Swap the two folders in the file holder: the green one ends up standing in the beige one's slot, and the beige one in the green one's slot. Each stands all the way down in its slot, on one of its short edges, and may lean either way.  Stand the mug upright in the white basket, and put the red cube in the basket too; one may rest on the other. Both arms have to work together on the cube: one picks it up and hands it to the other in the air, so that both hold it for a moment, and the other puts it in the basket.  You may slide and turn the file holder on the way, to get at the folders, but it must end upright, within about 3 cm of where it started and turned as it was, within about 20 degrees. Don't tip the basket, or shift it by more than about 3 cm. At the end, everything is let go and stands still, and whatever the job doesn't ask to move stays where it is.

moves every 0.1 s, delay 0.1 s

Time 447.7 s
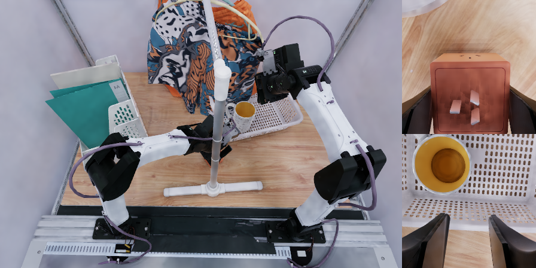C559 R554656375483578560594495533035 L512702341547584527551499414061

R500503500 L507448504505501494490
R500503500 L509448505505501493490
R500503501 L509449505506501492490
R500503501 L508451505506501492490
R500503500 L508454504505501492490
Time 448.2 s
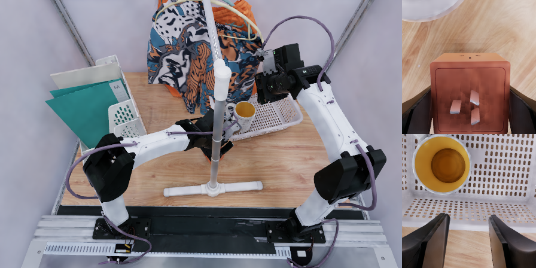C559 R554656375483578560594495533035 L513696342547584527551499414061

R500503500 L508457504505501493490
L509457505506501492490
L509457505506501492490
L509457505506501491490
L509457505506501491490
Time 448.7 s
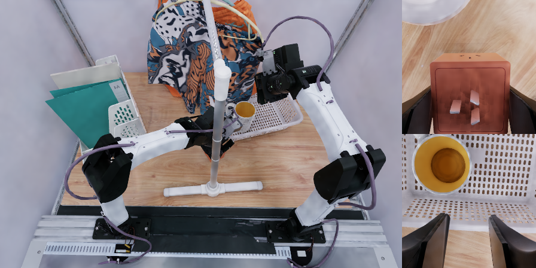C559 R554656375483578560594495533035 L514693342548584527551499414061

L509458505506501492490
L508459504506501492490
L508460504506501492490
L507462504506501492490
L507463504506501492490
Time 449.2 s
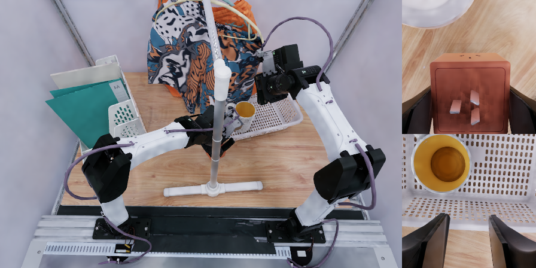C559 R555657375484579560594495533035 L514692343548583528551499414061

L507465503505501493490
L506475502504501494490
L504490500
L501505498
L500510498
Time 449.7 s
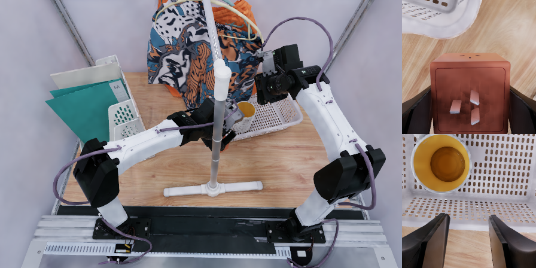C559 R555657375484579560594495533035 L516680345555577534551501414061

L500509498
L500509498
L500509498
L500509499
L499509499
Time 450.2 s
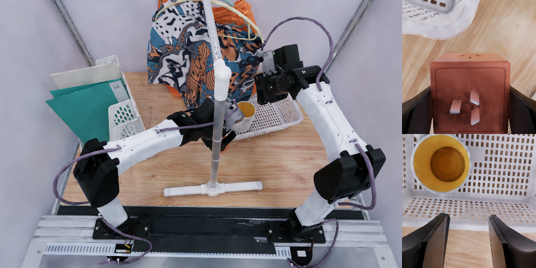C559 R555657375484579560594495533035 L516680344555577533551500414061

L499509499
L499507499
L499505500
hold
hold
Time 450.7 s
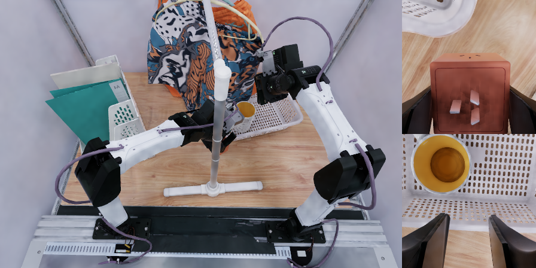C559 R555657375484578560594495533035 L516682344554578531551500414061

hold
hold
R499494496505497503540 L508496493493501497490
R499489492510494507540 L515494485486503493490
R503483479514491510537 L524488482480505490490
R507470470519490512510 L530478482476506486490
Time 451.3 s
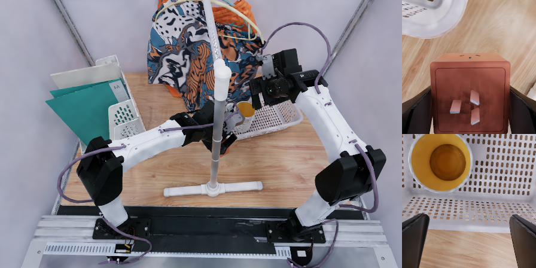C559 R555660373482579559594496533075 L518684341556579525549493413061

R510461465523490513506 L534470489475505484490
R509461465524490513500 L534468493474505483490
R507470466524492511500 L532469502474504483490
R505478466523494508500 L531471506474504483490
R498488466523497505500 L531470510474504482490
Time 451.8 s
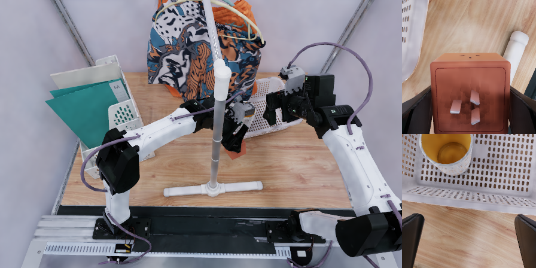C559 R562653358471561574593500537083 L532678341571571502539463416061

R494491467523499503500 L530469512475504481490
R487494471524501502500 L525472513479503483490
R482495475524502502500 L520475513483503486490
R477499479524501503500 L511478508488502490490
R479500484521501504500 L506479503493502492490
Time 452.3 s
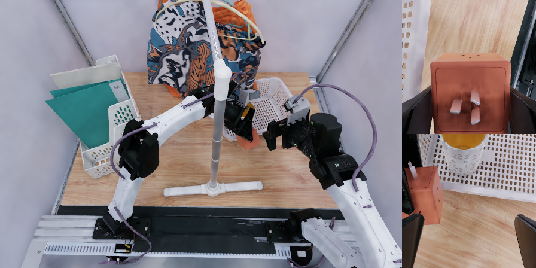C559 R559657342467541585592493539083 L543674348581556486529440426061

R483499490518502504500 L500482499495501495490
R488497495514502504500 L499482499496501496490
R491496497511502504500 L499483500497501496490
R493498498508501504500 L499483500497501496490
R493498497506500503500 L499483500498501496490
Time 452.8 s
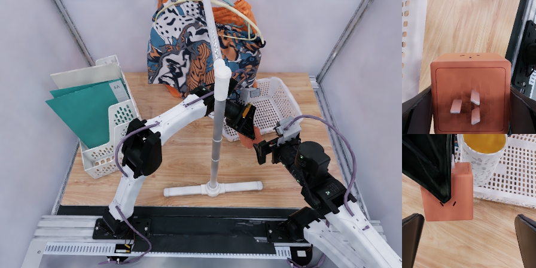C559 R552661336464527590591488540083 L544674348583554484527436428061

R494498497505499503500 L498484501498500497490
R494497497505499502500 L498486501498500497490
R494497497505499503500 L498490500
R493498497504498502500 L498495499
R493498497504498502500 L499497498
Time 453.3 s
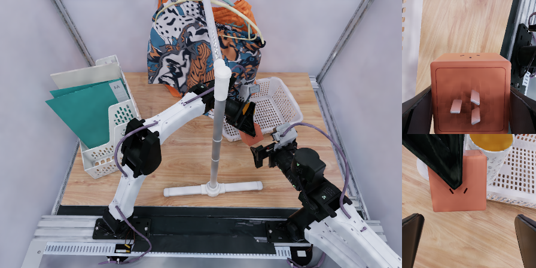C559 R550664335463524590591488541083 L544670349585551483525434429061

R494496498503499502500 L499498498
R496494499503499502500
R497493500503500502500
R498493500503500502500
R498494500503500502500
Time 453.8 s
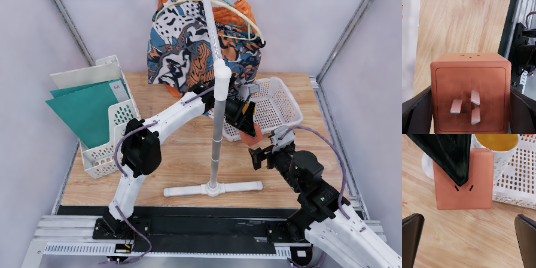C559 R549665334462523590590487542083 L544670349584551482525434430061

R498494500502500502500
R498495500
R499496500
R499496500
R500498500
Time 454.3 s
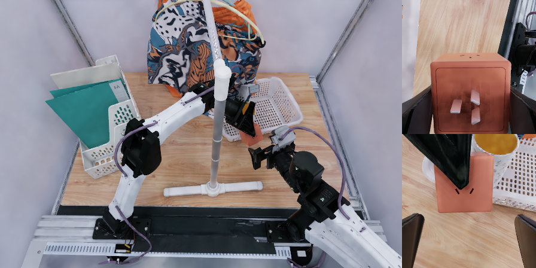C559 R548664334462521590590488541083 L544670349584551482525434430061

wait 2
R492500512503499502500
R485500521504498503500
R483500523505498503500
R485509523
R489508519502499501500
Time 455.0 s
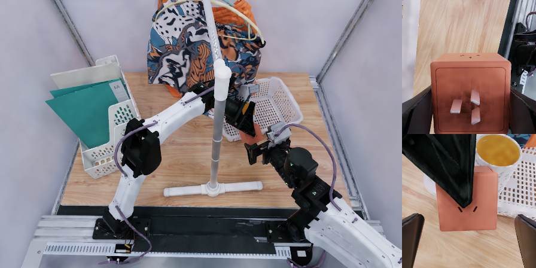C559 R545665339462519590591488541083 L544670349584551482525434430061

R492505517
R495502513501499501500
R497503511
R498504509
R498506509500499499500
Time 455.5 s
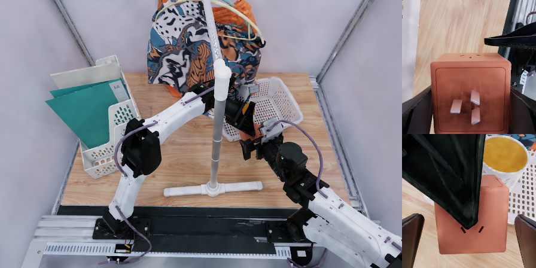C559 R542668345462518590591489541083 L544670349584551482525433430061

R498507508
R499508507498499498500
R500509506
R501508504498499498500
R501505503
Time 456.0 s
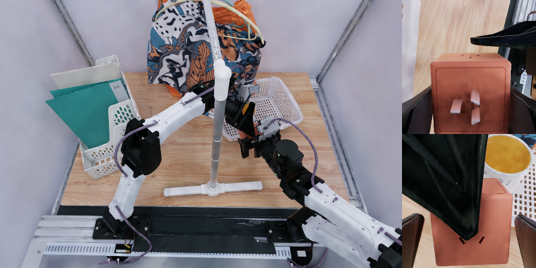C559 R541670347462520590591489541083 L544670349584551482525433430061

R501503502
R501503502
R501503502
R501503501
R501503501
R500502500500499499460
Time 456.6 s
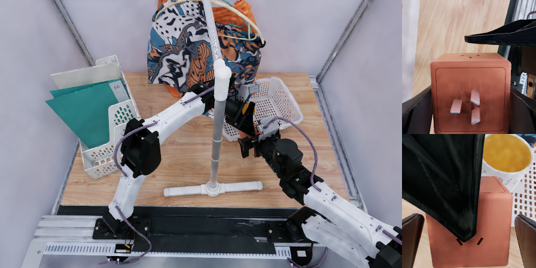C559 R542671348462521590591489541083 L544670349584551482525433430061

R500501500500500499460
R500501500500500499460
R499501499500500500460
R499501499500500500460
R499501499500500500460
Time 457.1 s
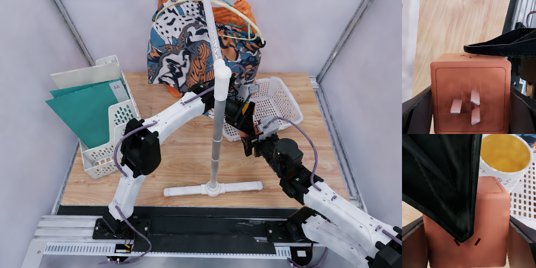C559 R542671348462521590590488541061 L544670348584551482525433430061

hold
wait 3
L501500500501500500524
L501500500501500500524
L501500501500500500523
R499497501 L499502501
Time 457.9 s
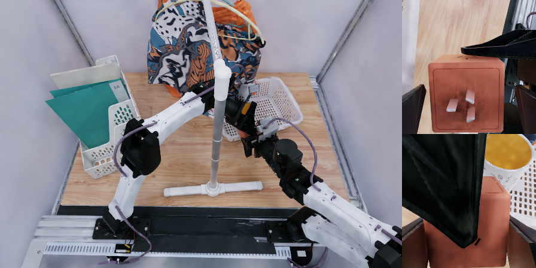C559 R542673347462522590590488541061 L544669349585550483524434429082

R499493501 L499505500
R499493501 L499505499
R499493501 L500505499
R499494501 L486498500
R499493501 L472492500498501502500
R499493501 L467489500498502502500
R499494501 L458483502501499502500
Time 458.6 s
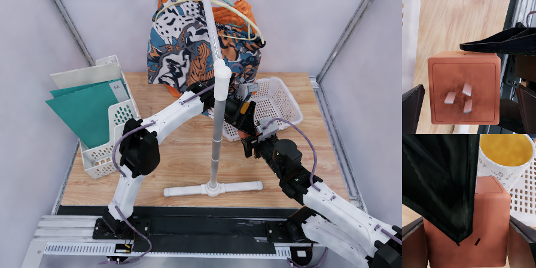C559 R542673347462523590590488541061 L541668349584551483526434429083

R499494501 L455481500503496502500
R499494501 L459484497503495502500
R504499506494499499490 L459489490503493503500
R509504510487499497490 L459496486503492505500
R509507509487499497490 L469505489502493506500
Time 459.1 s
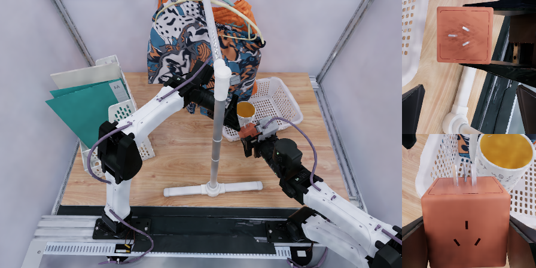C559 R542671348461523589590489542061 L526660348584553490531436430083

R517514513482501496490 L470504490503492506462
R521520515478501495490 L469504491503491506462
R519518512480501495490 L473509492501492505472
R522514516481502496490 L469504492502490505500
R523516515481502496490 L467502491502489505500
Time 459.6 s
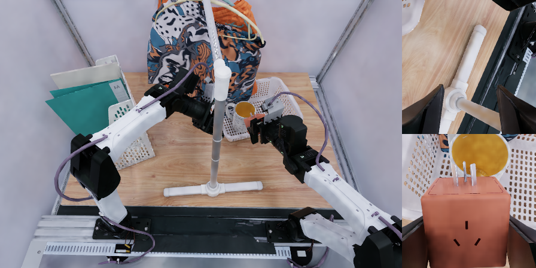C559 R549669357467537587592492539061 L514659341582558498540440431045

R518516511483501496490 L473506493501491505500
R525516514483503496490 L470504491501490506500
R527517513482503496490 L467505489500489507500
R522516510484502497490 L472512491498490507500
R527519513483504497490 L467510488498489507500
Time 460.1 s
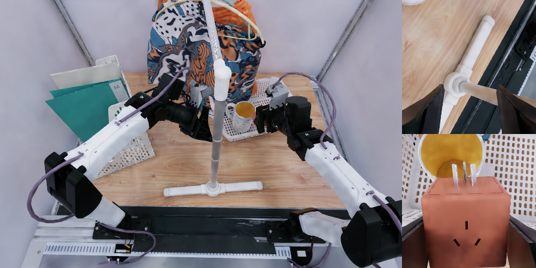C559 R557669365473551582594495535061 L504657336579561509549445432045

R527522511481503497490 L465509487499489507500
R522520507483502497490 L471513489497491507500
R525524511482503497490 L467510487498490508500
R524529510480503497490 L465510487498489508500
R524535516476504497490 L456515483497487510500
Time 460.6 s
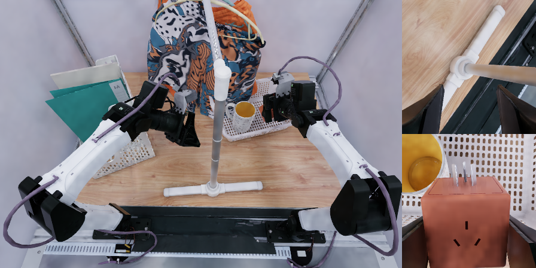C559 R565671373479562575595496530061 L493655331575563519558450435045

R525541519475505496490 L452513481497486510500
R519547516474504497490 L452513483497486510500
R516549514475503496490 L452515484497486511500
R515548513476504496490 L452519485496486511500
R514548509482503497490 L451520485496486512500
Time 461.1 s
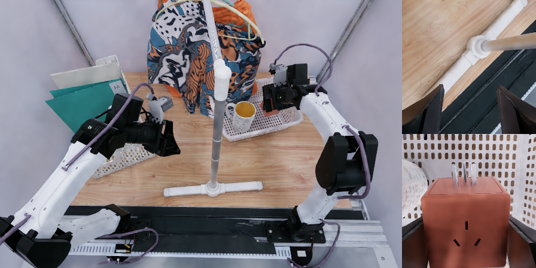C559 R570682387484578561596499527061 L477654324567567533571456444045

R513548504486503498490 L450520486497487512500
R512545500490503498490 L452519488497488512500
R511542496492502499490 L452520490497488512500
R510540493493502499490 L451521491497489512500
R510539489493502499490 L453521491497490511500
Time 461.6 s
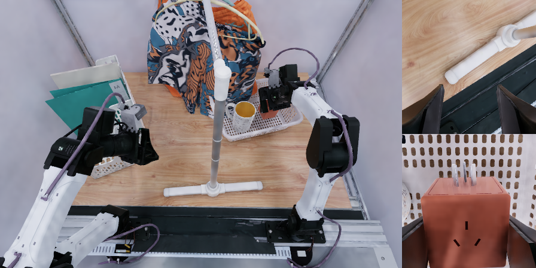C559 R571695392486584553597500526061 L459655320554570547583464458045

R510537485492502499490 L461520493496492510500
R510534483491502499490 L471518494496495508500
R510527484492502499490 L469519496496495508500
R510522486492502499490 L461520499496492508500
R510520486493502499490 L457519500497490508500
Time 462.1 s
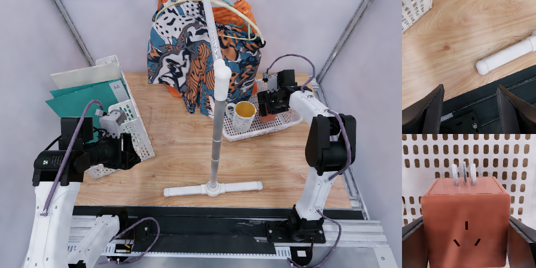C559 R571700392486584552597500526061 L444657319538573556592474472045

R510520486492502499490 L457519501497490507500
R510520486492502499490 L459520502497491506500
R510520485492502499490 L472517501497495504500
R509519486493501499490 L479516502497498503500
R506514487494501499490 L484514503497499502500
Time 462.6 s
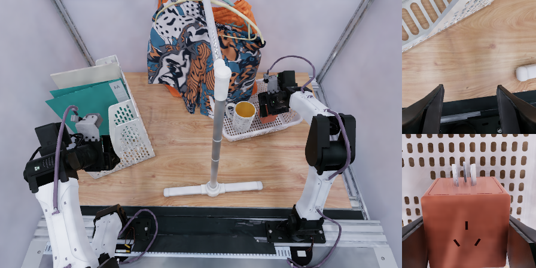C559 R572702391487585551597500525061 L427661320519575563598483491045

R502507492496500500516 L474517507498494502500
R499501496498500500517 L463519510499489503500
R498499498499499500516 L469516510499492503500
R499499498 L467516512499492504500
R499499498 L463518515499491505500
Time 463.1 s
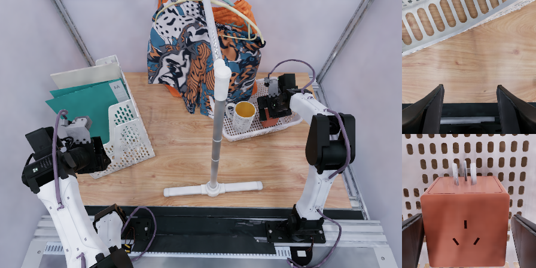C559 R574705389488587547597500524076 L417664320508575565599488502045

L467518512499492504500
R499498500 L462520513498490504500
R499498501 L459521514498489505500
R499498501 L453524516498486506500
R499498502 L451526516498485506500
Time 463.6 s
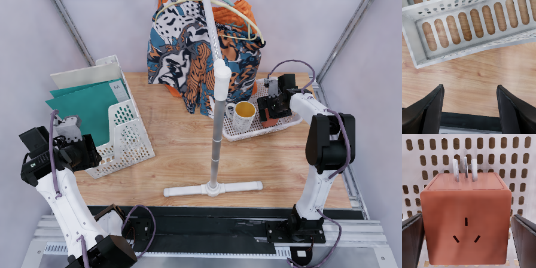C559 R574706388488588546597501524076 L406669324497576565599492514045

R499498502 L453524516499485506500
R499498502 L457521514500485505500
R499498502 L463518512500487504500
R499498502 L471515509499489503500
R499498501 L476515507498491502500
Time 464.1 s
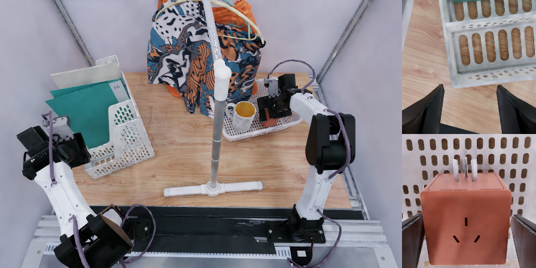C559 R574705388488588546597500524076 L393675329483575564596498528045

L480517505498492500500
L483519503497493499500
L485519502497493498500
L486518501497493499500
L487517501497494499500
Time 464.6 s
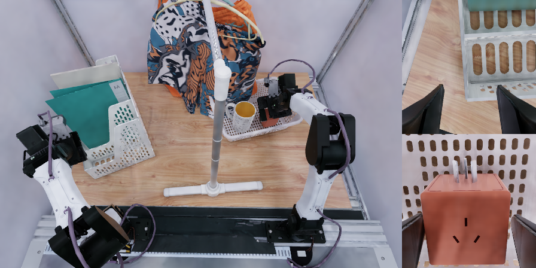C559 R574705388488588547597500524076 L388677331477575562594500534045

L489518500496494498500
L490519499496495497500
L492518498496496497500
L494516498497496497500
L495514498497497497500
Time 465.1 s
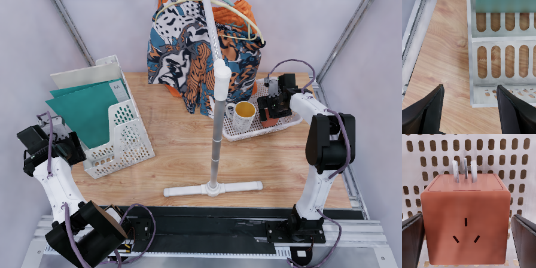C559 R574705388488588547597500524076 L386679331476576561593501536045

L495513499497497498500
L495513498497497498500
L496513498497497498500
L497512498497498498500
L498507499
L498502500
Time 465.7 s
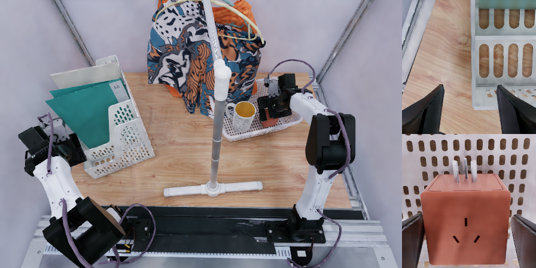C559 R574705388488588547597500524076 L385683331476578558592500538045

hold
hold
hold
hold
R501493492497500500500 L497506506502499501500
R501486484494500500500 L494512511505499502500
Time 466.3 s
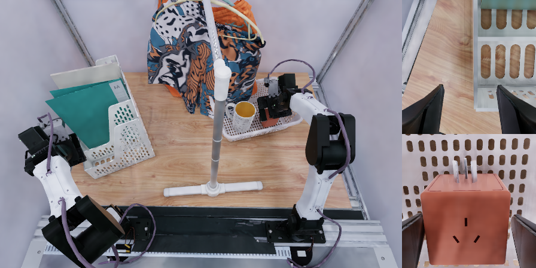C559 R574705388488588547597500524076 L385683331476578558592500539045

R502472480494500500500 L497521510504499501500
R502457480495500500500 L500525508502500500500
R502455484 L501520507
R503452488 L500514507
R503456488498500500500 L500510506
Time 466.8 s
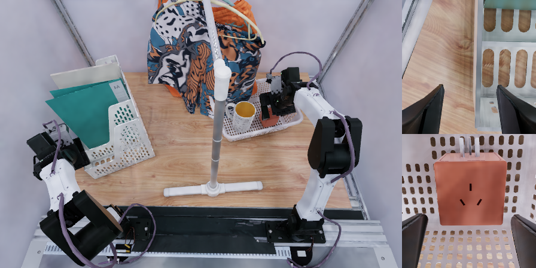C559 R574695384488589544597501524076 L384692331475577558591499541045

R503459489 L501508506501502501500
R503464492498500500500 L503508504
R503468494499500500500 L504509502499502499500
R503471498501500500500 L505507502
R503472501502500500500 L504504502
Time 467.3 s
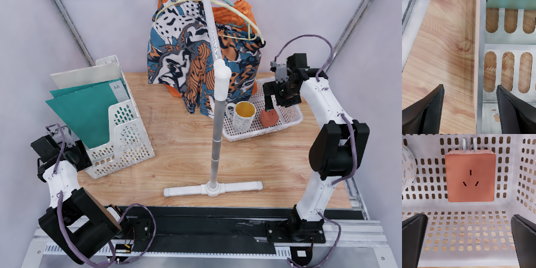C559 R574680385488588545597501524076 L384696331475577558591499541045

R503479501 L503501503
R503487499 L503500503
R503497496 L503500503
R503500495 L503501503
R503500497 L503500502500502500460
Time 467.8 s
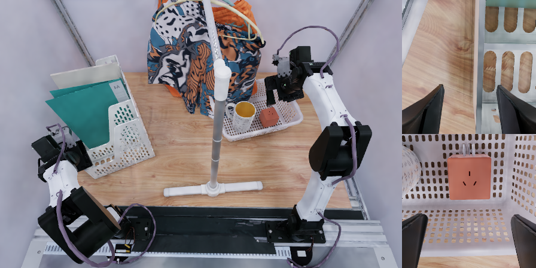C559 R574674386488587548597500524076 L384696332475578558591498541045

R503500497 L502500502500501500460
R503499498 L501500501500501500468
R503499499
R501499500
hold
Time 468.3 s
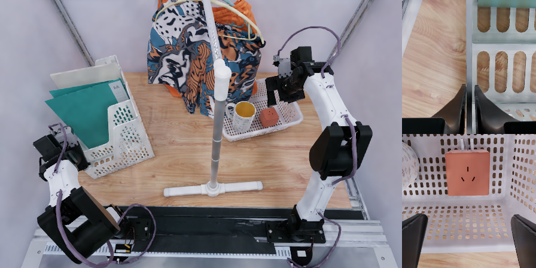C559 R575675385488588546597500524076 L385696333477578559592498539004

L496492503502498502497
L493484506504496503497
L498476509507489503497
L502469511511481503497
L511467510513474502497
L514468508515468502498
L519469508517464502498
